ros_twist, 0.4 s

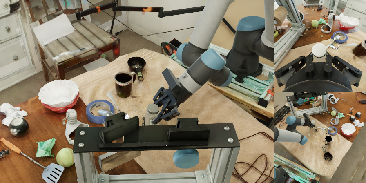R 589 107 90, 67 -21 -71, -30 -95 0, 38. Camera 1086 731 910, -42 -62 -67, -83 56 0

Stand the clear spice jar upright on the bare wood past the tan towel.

twist: {linear: {x: 0.035, y: 0.002, z: -0.001}, angular: {x: 0.00, y: 0.00, z: 0.05}}
gripper: {position: 0.000}
